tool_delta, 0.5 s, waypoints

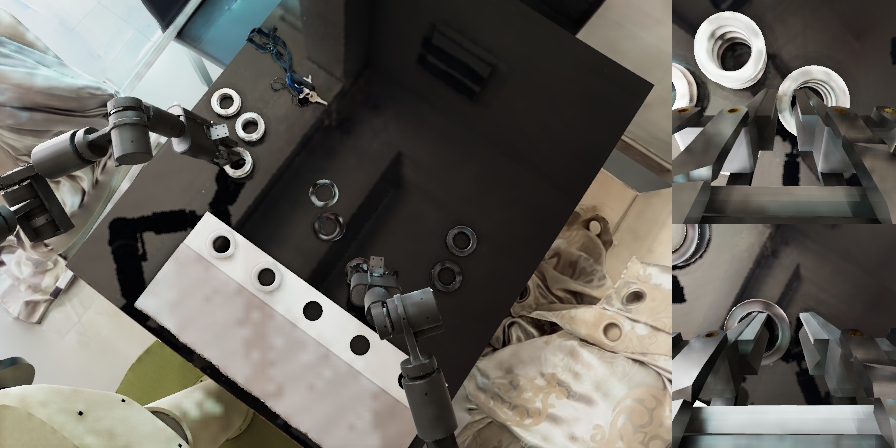R 80 1181 125, 3 94 34, 100 1 -10, 28. L -237 1160 398, 35 93 10, 29 0 -96, 14. Camera 1202, 0 98 19, 100 0 0

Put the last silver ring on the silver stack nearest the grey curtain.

R499500505500500499503 L499500504500500500498
